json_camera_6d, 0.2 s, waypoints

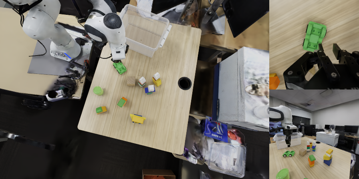R -83 -195 846, 0 20 98, 63 -76 16, 30. Camera 876, 0 -22 -98
{"arm": {"position": [-0.083, -0.195, 0.846], "rotation": [-0.779, -0.613, 0.131, 0.627, -0.763, 0.157], "gripper": 0.030}}

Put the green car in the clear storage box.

{"arm": {"position": [-0.091, -0.164, 0.865], "rotation": [-0.643, -0.747, 0.166, 0.766, -0.626, 0.148], "gripper": 0.087}}
